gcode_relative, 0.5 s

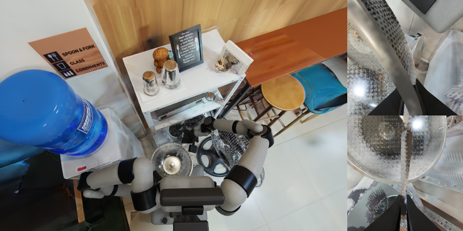R 280 -21 -403, -22 51 -83, 15 86 49, 7. L 94 155 -544, 35 -20 -91, -53 76 -37, 11. Camera 36 56 680, 36 -2 -93, -3 -100 1

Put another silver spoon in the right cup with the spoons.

T1 G91 G1 X-66.8 Y58.4 Z-57.2 A-11.8 B17.2 C-12.3 S0.0
T2 G91 G1 X0.0 Y0.0 Z0.0 A0.0 B0.0 C0.0 S0.0
